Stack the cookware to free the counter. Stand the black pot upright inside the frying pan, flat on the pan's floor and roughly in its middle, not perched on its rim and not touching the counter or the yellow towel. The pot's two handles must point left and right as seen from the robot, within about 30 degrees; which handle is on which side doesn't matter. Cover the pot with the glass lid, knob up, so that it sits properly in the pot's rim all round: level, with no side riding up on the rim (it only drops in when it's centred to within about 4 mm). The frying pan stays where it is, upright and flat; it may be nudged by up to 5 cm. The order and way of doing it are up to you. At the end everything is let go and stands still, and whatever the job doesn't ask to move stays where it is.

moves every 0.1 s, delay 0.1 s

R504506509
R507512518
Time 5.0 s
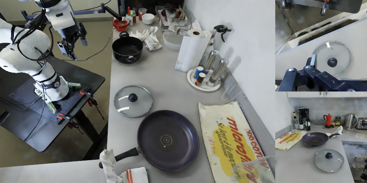C553 R438604380505599509532490594088e320543411

R512519530
R516524538
R517527541501502499500
R513520531
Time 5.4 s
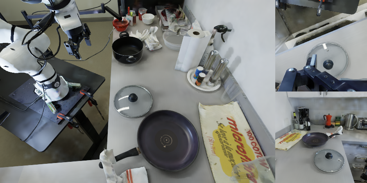C553 R441610390504599509532490594088e321542411

R513520530
R514520532
R516524537
R513519530
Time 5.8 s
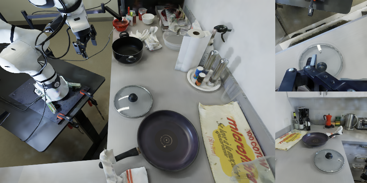C553 R444616399505599510532489594088e322541410

R513520531
R514521533
R516524538501502499500
R513519530
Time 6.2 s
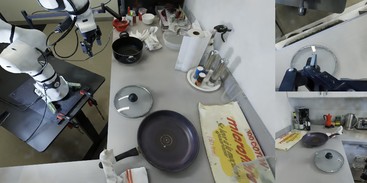C553 R448622408505599510533489594088e325539409

R513520531
R514521533
R516524538502502500500
R512520531
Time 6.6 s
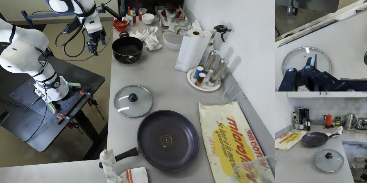C553 R451628417505599510533489594088e330536408

R513521532
R515521534
R517523540
R514517533
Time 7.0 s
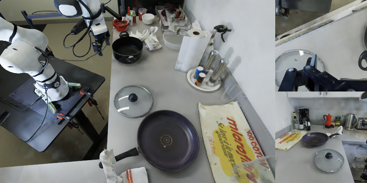C553 R454635425505599510534489593088e337533408

R515518535502502500494
R517519537502502500494
R518523541502502500500
R514518534
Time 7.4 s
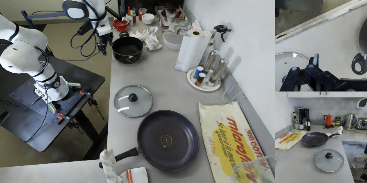C553 R458641434506599510534489593082e345530408

R515519535503502501496
R517521537503502501500
R518524541503502500500
R515519533
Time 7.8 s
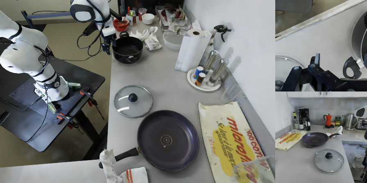C553 R461647444506599511535487593078e355528408

R516521531501502501495
R517520527501502501495
R518520527
R516519526
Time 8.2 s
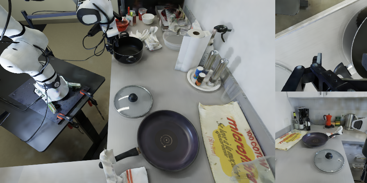C553 R463653452505599512536487592072e366527408

R514516521
R512513518
R511510515
R510508513
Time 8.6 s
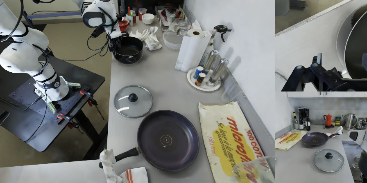C553 R465658457505599513536486592072e375527407

R509506511
R509506510
R508505509
R508506509
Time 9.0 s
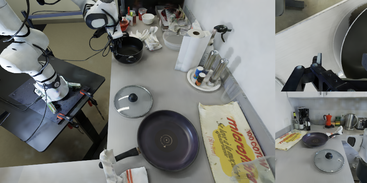C553 R466661460504599513536486592072e380527406

R507504508
R506502506
R506500504
R506499503
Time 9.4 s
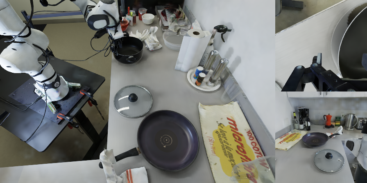C553 R467662461504599513536486592072e383528405

R505498502
R505498502
R504499501
R502499501
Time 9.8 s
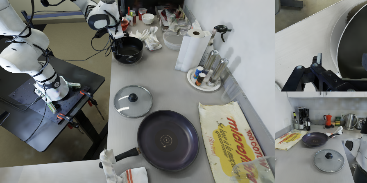C553 R468662462505599513537486592072e383528405

hold
hold
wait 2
R502511499498500501493
R504521498495500502493
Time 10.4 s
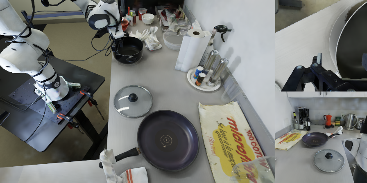C553 R468662462505599512537487592071e386528405

R505529500494500503479
R504531502496501504485
R504528503497501504487
R504524502498501503500
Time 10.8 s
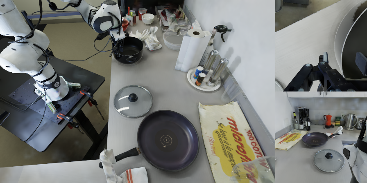C553 R469669461503600505537494593050e394530402

R502519503497500503500
R501513503
R500510502498500502493
R499510500497500502493
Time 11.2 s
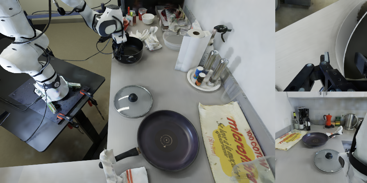C553 R470674462502600504537495593049e401533401

R499510499496500502495
R499511498496500502500
R498510498496500502500
R498507497497500502500
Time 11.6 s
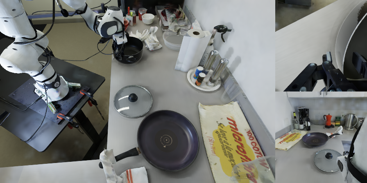C553 R470677462501600503537497593043e404534401

R498505497497500502500
R498503497497500501500
R498502496497500501500
R498501496497500501500
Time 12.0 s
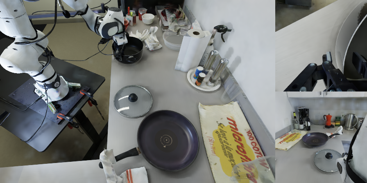C553 R470678462501600503538497593043e405535401

R498501496497500501500
R498501497497500501500
R498500498
R499499498
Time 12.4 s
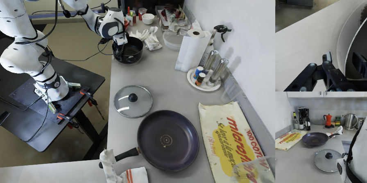C553 R470678462500600501538499593043e405535402

R500499498
R500499498
hold
hold
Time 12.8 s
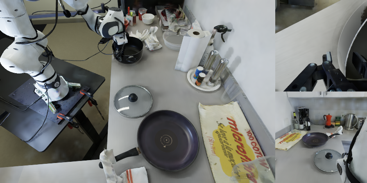C553 R470678462500600500538500593043e405535402

hold
R500499499500499500460
R500499499500499500460
R500499499500499500460
R500499499500499500468
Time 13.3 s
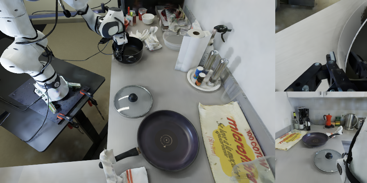C553 R470678462500600500538500593022e405535402

R500499499500499500477
R500499499500499500486
R500499499500499500494
R500499499500500500494
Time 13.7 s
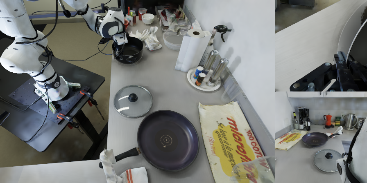C553 R470678462500600500537500593006e405535402

R500499499500500500494
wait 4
R498489495
R497480491
R498463482
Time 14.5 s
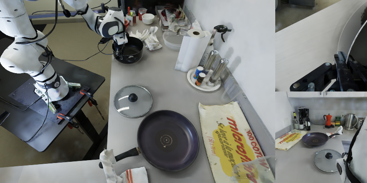C553 R469677461499600500537500593005e402534402

R501449475
R508439466501501497495
R513434459501501495495
R514445455501503494495
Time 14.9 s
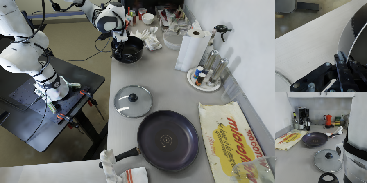C553 R469664451495600500538502592005e391530402

R513458455500504494495
R513470457501505495495
R514479457501506496495
R516484458502507497495
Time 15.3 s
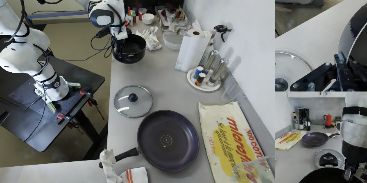C553 R472655436497600498543503590005e378527404

R517486459502507497495
R519488459503507497495
R519489459503507496495
R519490460503506496495
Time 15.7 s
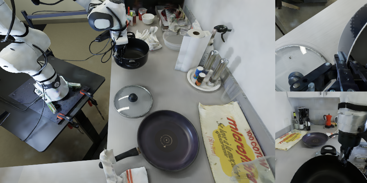C553 R474654422497600498549503587005e377526403

R520491460502506496495
R521491459502506496495
R521491460502506496495
R523492458502506496495
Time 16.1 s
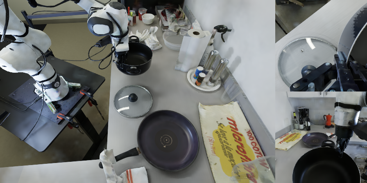C553 R477654409497600499555503583005e377526401

R524492456501506496495
R525493458501506496495
R528494457501506496495
R530495457501506497495
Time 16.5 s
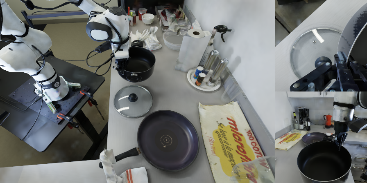C553 R479653395497600499561502579005e378526399

R531496458501506497495
R531497456501506497495
R531497455502506497495
R530497456502505497495
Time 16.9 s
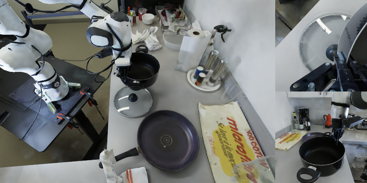C553 R482653382498600499566502575005e382527395

R530497455501506497495
R531497453501506498495
R530497455501506498495
R530498454501506498495
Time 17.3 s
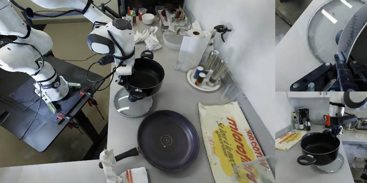C553 R486653369498600500571502570005e386528391

R530498453501506498495
R529499454501505498495
R529499453501506498495
R530499451500506498495
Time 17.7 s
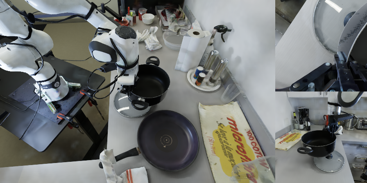C553 R490653356498600500576501565005e390529385

R529499453500506498495
R530499452500506498495
R530500451501506498495
R529500453500506498495
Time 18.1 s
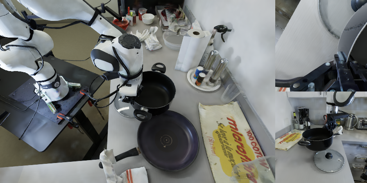C553 R494652343499600500580501560005e395532380

R529501451500506499495
R529501449500506499495
R529502451500507499495
R530503450500507498495
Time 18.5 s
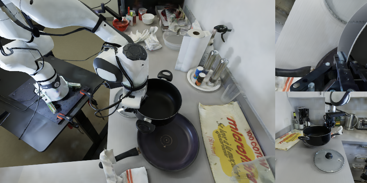C553 R498652330498600500584501555005e400535374

R530504449500507498495
R529505451500507498495
R528510452500507499495
R527514456500507499495
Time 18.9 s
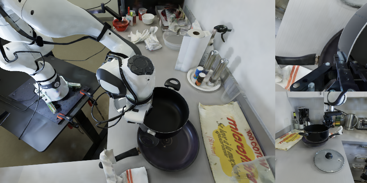C553 R502653318499600501587500549005e405540368

R526516461500506499495
R524516466499505499495
R521513474499504499495
R519512479499504499495
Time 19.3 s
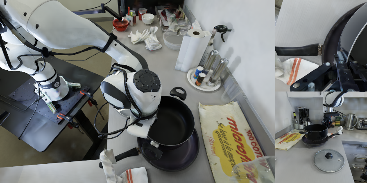C553 R506657309499600501589501546005e409544363

R517511483499504499495
R515511484499504499495
R514511485499504499495
R513511485499504499495
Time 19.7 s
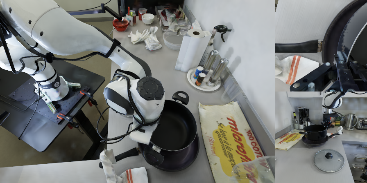C553 R507659306499600501590501544005e412547361

R513511486499504499495
R513510486499504498495
R513509487499503498495
R512507489499503498495
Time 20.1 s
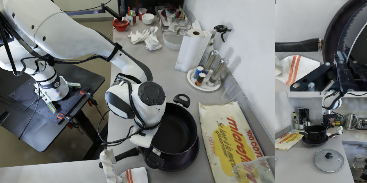C553 R507661304498600502590501543005e413549360

R512505490498502498495
R512504491498502498495
R512504492498502498495
R512504492498502498495
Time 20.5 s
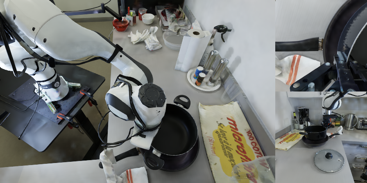C553 R508662303499600502591501542005e413550359

R511504493
R509504495
R506503497
R504501499
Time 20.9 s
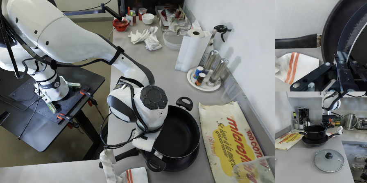C553 R510663302500600501591500541005e414551358

hold
hold
R499498501
R498499500
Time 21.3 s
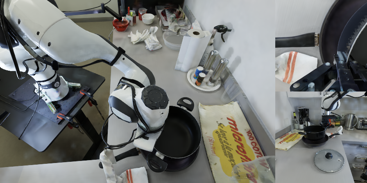C553 R511663302500600500591500541005e415552358

R498499500
R498507501
R499516502
R499524502
R498529503
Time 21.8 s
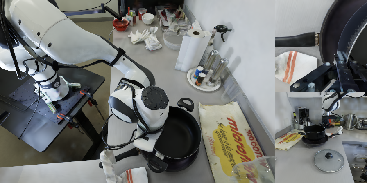C553 R511665301500600500591500541005e416552358

R498529503
R498523503
R498518502
R498513502
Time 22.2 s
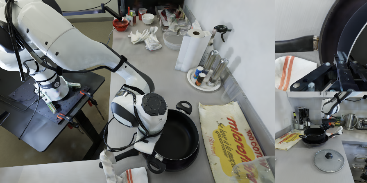C553 R511672302500600500591500541005e417555357

R498511502
R498511502
R498509502
R497510502
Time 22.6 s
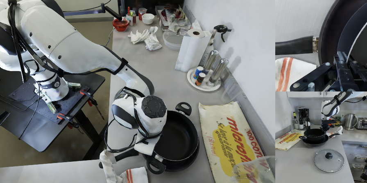C553 R511675301500600500591500541005e418556356

R497511502
R497509502
R497507503
R497505503
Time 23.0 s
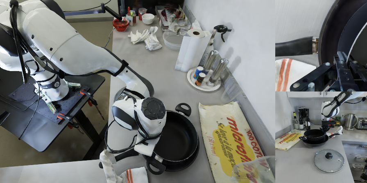C553 R511676301501600500591500541005e419557356

R497505503
R497505503
R497505503
R497505503
R497504503
R497504503
R497504503
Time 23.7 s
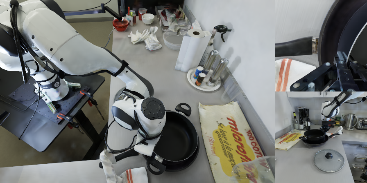C553 R511677301501600500591499541005e419557356

R497504503
R497503503
R497503503
R497503503
R497502502
R497502502
R497502502
R497501502501500501540
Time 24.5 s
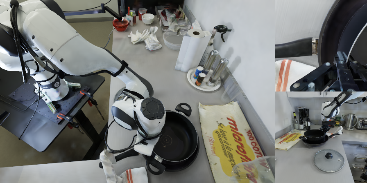C553 R511677302501600500591499541005e419557356

R497501502501500501540
R497501502501500501539
R500498499500500500531
R501496496500500500522
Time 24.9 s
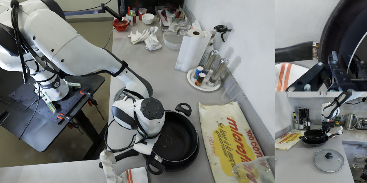C553 R510679303500600500591500541032e419557356

R502496496500500500513
R501496496500500500505
R501497496
R501498497
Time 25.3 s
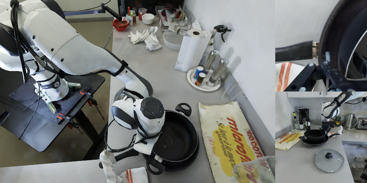C553 R511678303500600500591500541046e419557356

R500499498
hold
hold
hold
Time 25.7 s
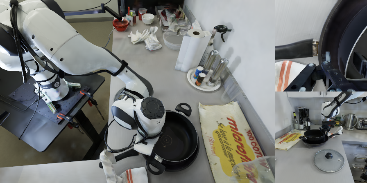C553 R511677302500600500591500541046e419557356

hold
R501488500
R501475500
R500452502
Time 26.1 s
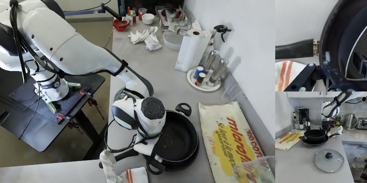C553 R511676302500600500591500541046e418555357

R499433506
R495437521
R493449535
R490465547
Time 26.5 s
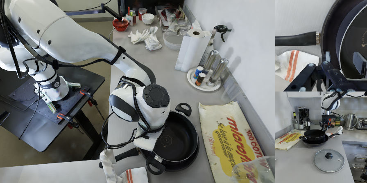C553 R511657303499600499591501541046e414550360

R490483541
R487495545502501499514
R486501548502502499514
R485503553501502499512
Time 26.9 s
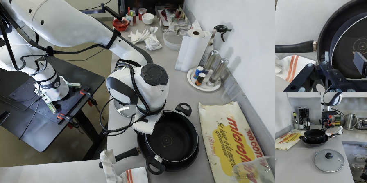C553 R508653314498600500590502543057e410544366

R489502545500502498500
R490501546500502497512
R489501547500502496511
R488501550500502496509
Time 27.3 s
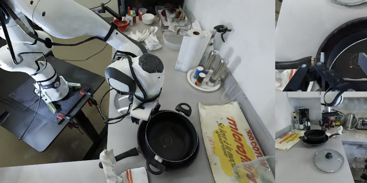C553 R505654326496600500590503543071e407540371

R489501543500502496500
R489501545500503496510
R489501546500503496510
R488501551500503496508
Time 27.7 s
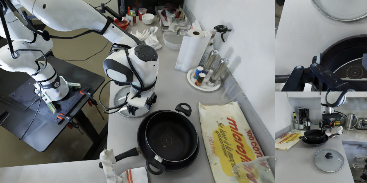C553 R502655338496600500590503543082e403536375

R490500543500502496500
R490500544500502496500
R489500545500502496500
R488501550500502496500
